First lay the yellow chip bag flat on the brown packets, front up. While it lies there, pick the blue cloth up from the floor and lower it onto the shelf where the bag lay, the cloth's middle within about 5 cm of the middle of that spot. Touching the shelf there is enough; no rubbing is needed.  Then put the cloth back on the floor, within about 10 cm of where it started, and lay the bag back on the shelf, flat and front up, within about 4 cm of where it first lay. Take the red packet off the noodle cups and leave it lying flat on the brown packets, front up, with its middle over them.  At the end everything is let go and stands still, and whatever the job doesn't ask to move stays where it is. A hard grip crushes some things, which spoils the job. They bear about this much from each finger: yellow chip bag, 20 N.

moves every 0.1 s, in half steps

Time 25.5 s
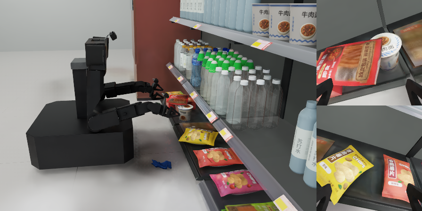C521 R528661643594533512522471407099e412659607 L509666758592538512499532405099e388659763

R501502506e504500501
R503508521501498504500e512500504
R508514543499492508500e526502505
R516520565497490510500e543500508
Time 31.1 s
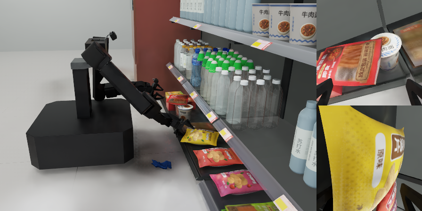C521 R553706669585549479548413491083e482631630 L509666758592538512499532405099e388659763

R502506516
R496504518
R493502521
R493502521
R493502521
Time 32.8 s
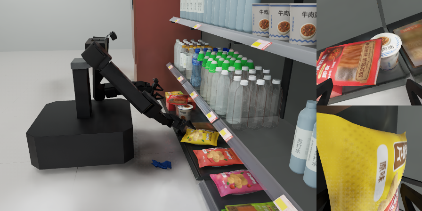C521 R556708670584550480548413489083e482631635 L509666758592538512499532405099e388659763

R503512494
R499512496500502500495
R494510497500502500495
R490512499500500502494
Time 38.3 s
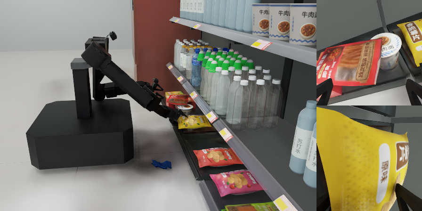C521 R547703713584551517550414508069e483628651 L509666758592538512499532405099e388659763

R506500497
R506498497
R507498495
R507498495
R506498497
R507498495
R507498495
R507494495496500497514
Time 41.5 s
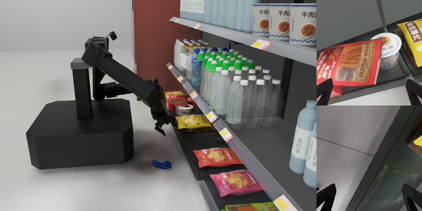C521 R517701665544588520568453556087e490604600 L509666758592538512499532405099e388659763

R494496439490486513500
R496498441488486513500
R500500437489486511500
R504502436489486511500
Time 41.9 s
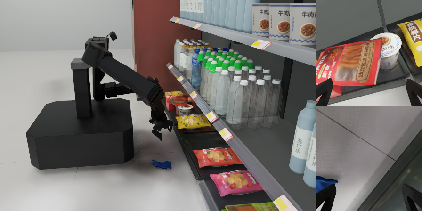C521 R510705655528594518566468567087e490600597 L509666758592538512499532405099e388659763

R505504432489488509500
R512504425487488508500e491484475
R510506423485488510500e489488474
R513506433489492509500
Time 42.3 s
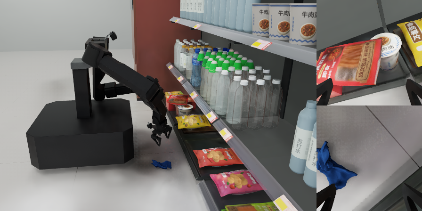C521 R506709642515598512561481577087e489599594 L509666758592538512499532405099e388659763

R502512438489490511500
R500510439489490509500
R509504445489492505500e490498483
R518498454492494503500e489500478
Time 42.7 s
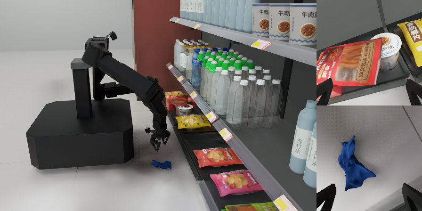C521 R502713632505600505555493584087e488599594 L509666758592538512499532405099e388659763

R518496470
R511498475496498499500
R511496477498496500500
R515496476496498499500
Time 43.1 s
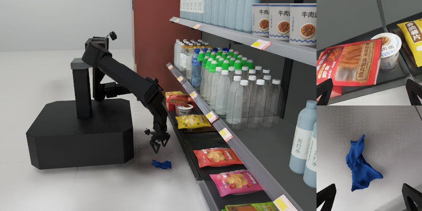C521 R501714629501600503553497585087e487600592 L509666758592538512499532405099e388659763

R517494476496498499500e492500487
R519494478496498499500e490502485
R514496486500502498500
R513496479498500498500
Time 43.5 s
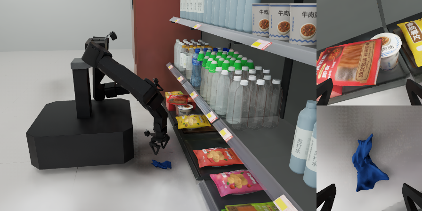C521 R500715626498600500551501586087e486602591 L509666758592538512499532405099e388659763

R516492482
R520490484
R518490486
R518490488
R518490488
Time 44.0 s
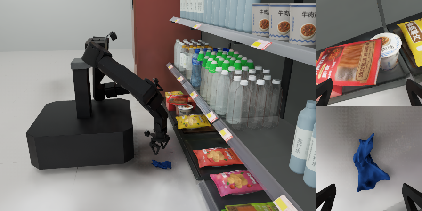C521 R500715625498600500551501586087e486602591 L509666758592538512499532405099e388659763

R518490488
R515492492
R514492498
R514492502
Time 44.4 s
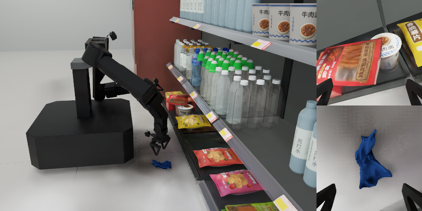C521 R501715624499600500552501586087e486601590 L509666758592538512499532405099e388659763

R510494501
hold
hold
hold
R494520499
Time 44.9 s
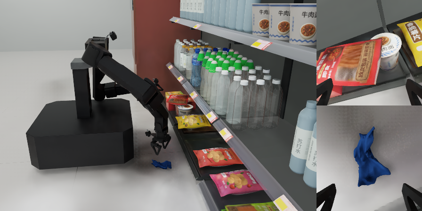C521 R503714624500600500551500586087e486601591 L509666758592538512499532405099e388659763

R490540501500504500500
R476566501497508504496
R464582509499508506500
R477574525
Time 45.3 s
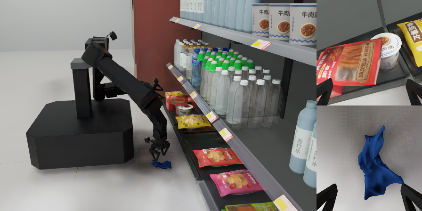C521 R500725621500600499555501583084e484608593 L509666758592538512499532405099e388659763

R487564523
R494554513
R493554509
R488546513
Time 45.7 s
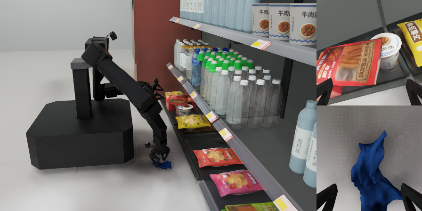C521 R501734622501600499556500583084e484615599 L509666758592538512499532405099e388659763

R488540515e489538523
R486526514e490526513
R480520514
R478516513501500504495
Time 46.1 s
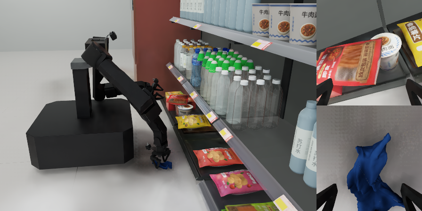C521 R502736622502600499556499583083e483618600 L509666758592538512499532405099e388659763

R478516513501500504495
R476516511501500504491
R474516511499500506491
R475514509499500506491
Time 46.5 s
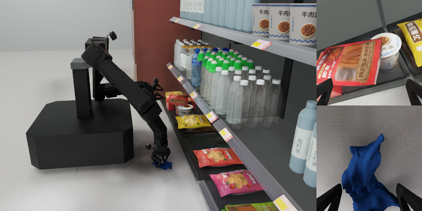C521 R503736623502600500556499583070e483618600 L509666758592538512499532405099e388659763

R475516509499500506491
R475516509499500506491
R475516509499500506491
R473514509499500506491
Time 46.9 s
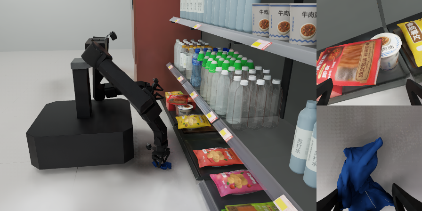C521 R503737623502600500556499583059e483618601 L509666758592538512499532405099e388659763

R473514509499500506491
R473514509501500504491
R472514511501498506495
R472516511501498506495
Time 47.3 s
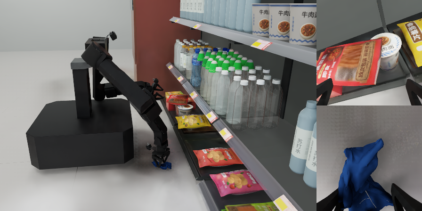C521 R503736623502600500556499583058e483617600 L509666758592538512499532405099e388659763

R472496511501500506495
R473478509499500506506
R478448515
R487422521506500503506
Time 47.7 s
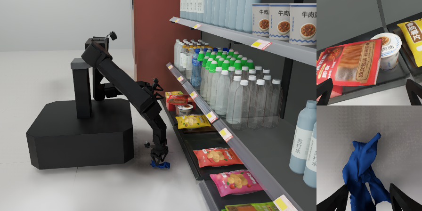C521 R500731621500600496556503583054e483614597 L509666758592538512499532405099e388659763

R499406526508498501506
R499402536510498501500
R495418540508498503506
R493434537508496503506
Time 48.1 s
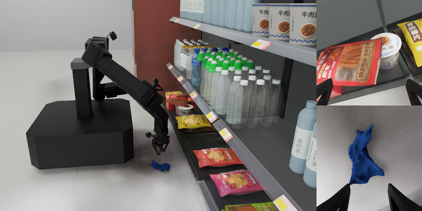C521 R502715622501600497557502582048e484603589 L509666758592538512499532405099e388659763

R492464529508496503500
R489484523506498503506
R488496515
R486498516504500503506
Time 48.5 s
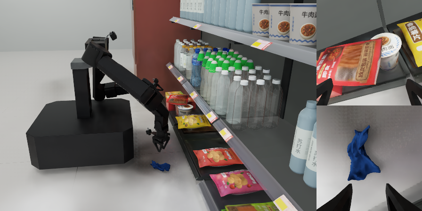C521 R503712623501600498556501583043e484600588 L509666758592538512499532405099e388659763

R488498517504500503506
R486498518505500505500
R491498511504498503506
R493500507
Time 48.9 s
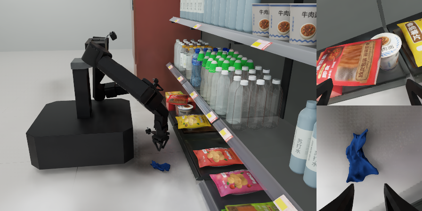C521 R502711625500600499556500583038e484600588 L509666758592538512499532405099e388659763

R496500503500500500506
R498500500500500500506
hold
R498502500500500500505
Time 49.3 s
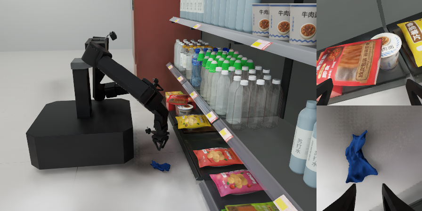C521 R502711625500600500556500583033e484600588 L509666758592538512499532405099e388659763

hold
R498502500500500502505
R498502500500500502505
hold
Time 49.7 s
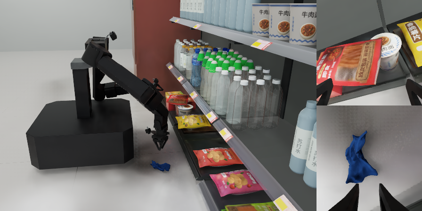C521 R502711626500600500556500583026e484600588 L509666758592538512499532405099e388659763

R500502498498500500505
hold
R500502500500500500505
R500502500500500500505
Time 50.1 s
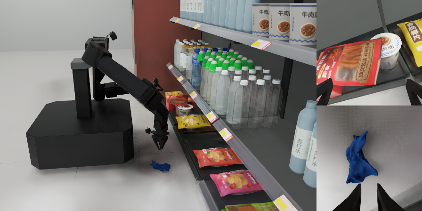C521 R501711625500600500556501583019e484600588 L509666758592538512499532405099e388659763

hold
R500500502500500500505
hold
R500500502500500500505
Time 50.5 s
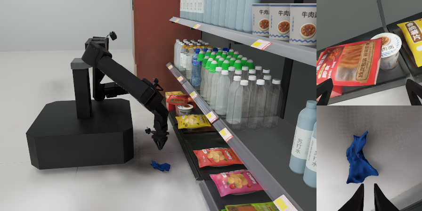C521 R501711625500600500556501583012e484600588 L509666758592538512499532405099e388659763

R500500500500500500505
hold
R500500500500500500506
hold
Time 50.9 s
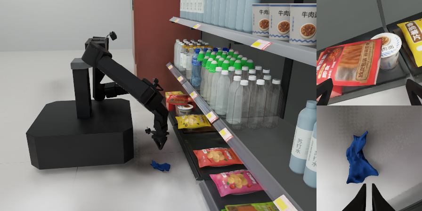C521 R501711625500600500556501583006e484600588 L509666758592538512499532405099e388659763

R500500500500500500506
R500500500500500500506
hold
R500500500500500500506
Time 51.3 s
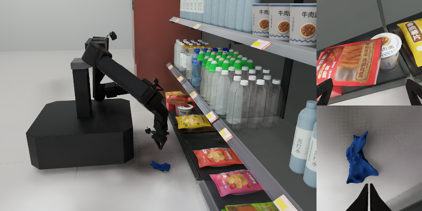C521 R501711625500600500556501583001e484600588 L509666758592538512499532405099e388659763

hold
R500500500500500500506
R500500500500500500506
hold
R498506498500502500514
R495512495500506500510
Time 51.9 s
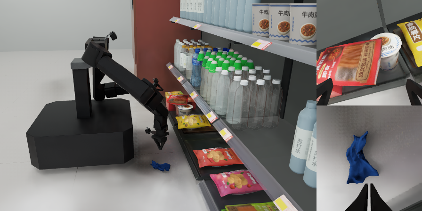C521 R501712625499600500556501583007e484601588 L509666758592538512499532405099e388659763

R489522492500510500525
R494528487500512500519
R496528481500512500531
R499528480498514498521
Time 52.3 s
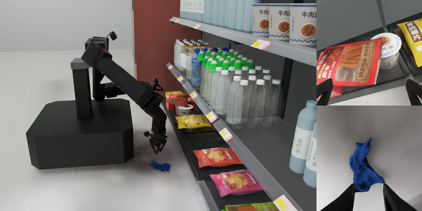C521 R498717624499600500561500579042e482604587 L509666758592538512499532405099e388659763

R496528481498514498530
R496530483500514500521
R498532484498512500529
R500534482498510498519
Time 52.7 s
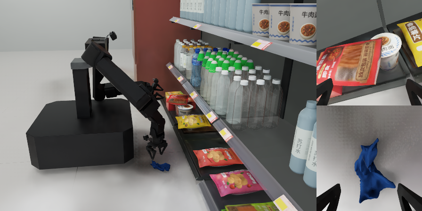C521 R496722621499600500568501574079e480609587 L509666758592538512499532405099e388659763

R501542492498508500510
R502546500
R507532507
R508526501
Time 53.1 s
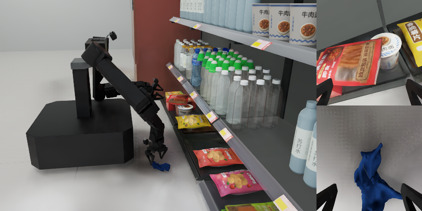C521 R495729621498600500570501571084e480613590 L509666758592538512499532405099e388659763

R509526495
R506530497
R502526500
R504518499
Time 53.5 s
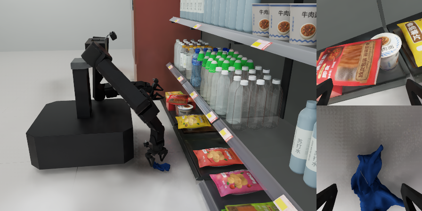C521 R495733621499600500571501571084e479616593 L509666758592538512499532405099e388659763

R504516497
R504516497
R504518501
R502520500
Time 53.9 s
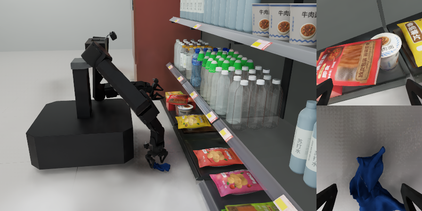C521 R496736620499600500571501571084e479618594 L509666758592538512499532405099e388659763

R504514501
R502508498
R504504499
R504502499
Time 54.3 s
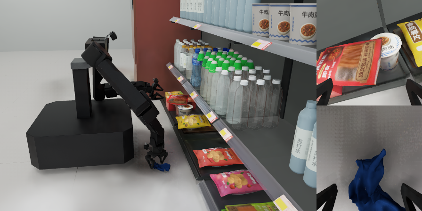C521 R496737620499600500571501571084e479619595 L509666758592538512499532405099e388659763

R504502499
hold
hold
hold
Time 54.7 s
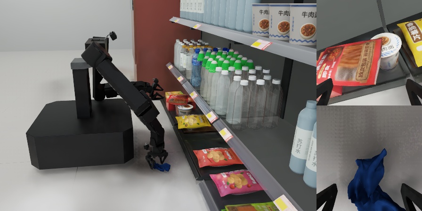C521 R496737620499600499570501571084e479619596 L509666758592538512499532405099e388659763

R502504500
R502508500
R500512500
R496512499
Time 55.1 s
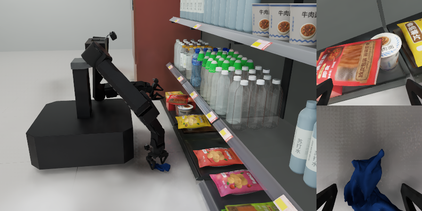C521 R497739621499600500570501571084e480620597 L509666758592538512499532405099e388659763

R494512497
R498512498
R498512498
R500500500
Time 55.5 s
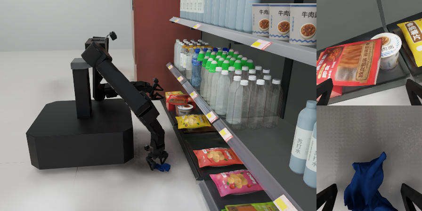C521 R496739620499600500570501571084e479620598 L509666758592538512499532405099e388659763

R500500500500500500500
R500498500
R500496500
R498494500
R498492500
R500494498
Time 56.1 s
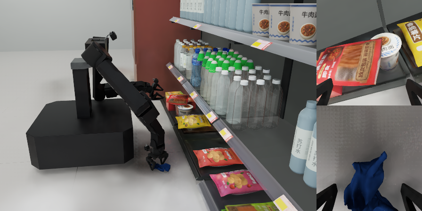C521 R496739620499600500570501571084e479620598 L509666758592538512499532405099e388659763

R500492500
R500488500
R500490502
R502490500
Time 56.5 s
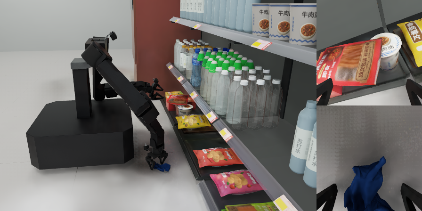C521 R496739621499600500569501572084e479620597 L509666758592538512499532405099e388659763

R505492495
R505492495
R505492495
R505492495
R507492495
R504494499
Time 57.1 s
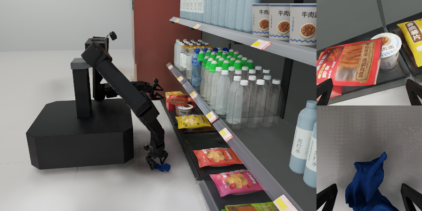C521 R496738620499600500570501572084e479620597 L509666758592538512499532405099e388659763

hold
hold
hold
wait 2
R498498502500500500495
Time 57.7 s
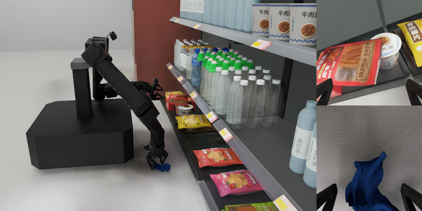C521 R496738620499600500569501572084e479620597 L509666758592538512499532405099e388659763

R495496505500500500495
R495496505500500500494
R499496504502500500494
R502498502502502500494
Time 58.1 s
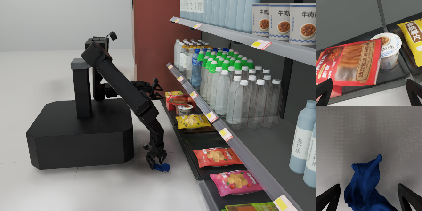C521 R495738621499600500569501572074e479619596 L509666758592538512499532405099e388659763

R504498503500502500494
R504498503500500500494
R503500504502500498494
R505500505500500498494
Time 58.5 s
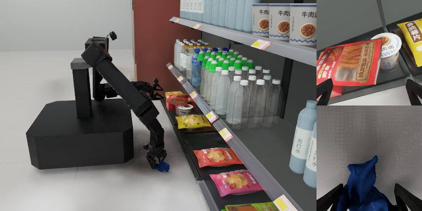C521 R496738621499600500570501572066e479619596 L509666758592538512499532405099e388659763

R500500502500500500494
R500500502500500500494
R500500502500500500494
R500500502500500500494
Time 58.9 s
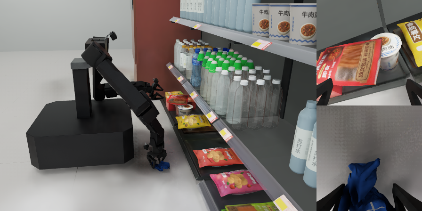C521 R496737621499600500570501572061e479619596 L509666758592538512499532405099e388659763

R500500502500500500494
R500500502500500500507
hold
hold
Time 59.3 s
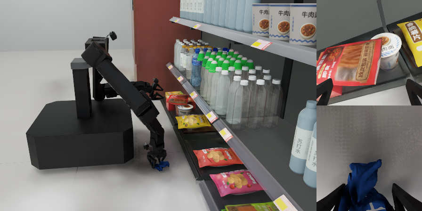C521 R496737621499600500570501572061e479619596 L509666758592538512499532405099e388659763

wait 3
R498494502
R498488502
R502476502
R505470493
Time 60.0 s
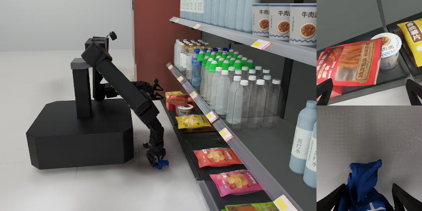C521 R495735622499600500569501572061e480618595 L509666758592538512499532405099e388659763

R508472489
R503478492
R501486496
R501492496
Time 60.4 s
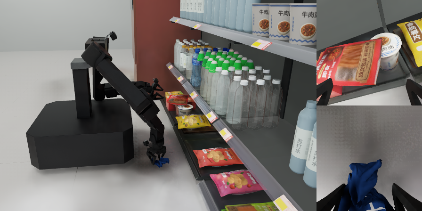C521 R495732622499600500569501572061e480615593 L509666758592538512499532405099e388659763

R503496492
R503498490
R503498490
R504498488
R503498490
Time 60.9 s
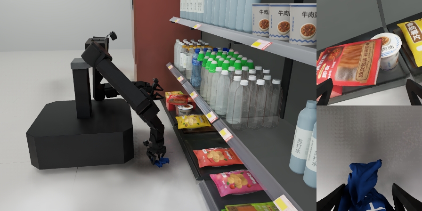C521 R495731621499600500570501572061e480615592 L509666758592538512499532405099e388659763

R503498494
hold
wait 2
R502478502
R505454505
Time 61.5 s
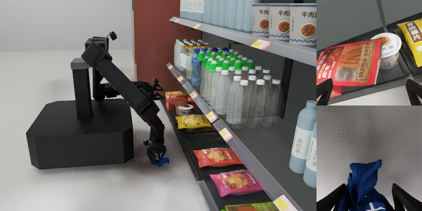C521 R495729621499600499570502571061e480613591 L509666758592538512499532405099e388659763

R513424512
R516410516
R523416527508504497500
R532428536513510494500
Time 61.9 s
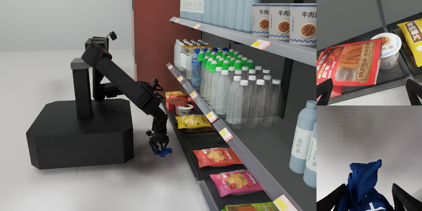C521 R500713623500600501573499569061e480604584 L509666758592538512499532405099e388659763

R541450540515518490500
R549462541518524488500
R535482523509516491500
R536486521509518491500
